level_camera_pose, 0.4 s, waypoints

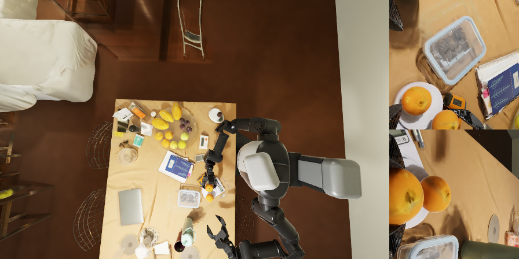R 134 1211 -403, 4 49 -87, -100 0 -4, 67. L 131 1095 -592, -47 77 44, 68 0 74, 92. Camera 1294, 0 100 10, 100 0 0
R533803149504549413400500496067 L533774102453577544568500574092

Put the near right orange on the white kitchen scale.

R534807145504549413400500496061 L533774102453577543568500574092
